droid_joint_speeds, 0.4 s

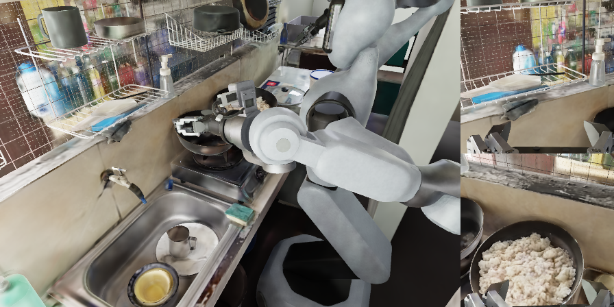R joints -27 -75 -21 110 109 -15 -68, 289 -430 648, 68 29 -67, 38 -92 -1, 82. L joints 155 -53 -147 -117 -90 28 51, 297 437 669, 88 -39 -26, -41 -91 -5, 83. Camera -82 953 998, 37 -73 -57, -89 -46 0

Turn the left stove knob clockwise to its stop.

[0.01, -0.05, 0.12, 0.33, -0.13, -0.17, 0.27, 0.27, -0.16, -0.13, 0.33, -0.27, 0.29, -0.36, 0.08, 0.26]
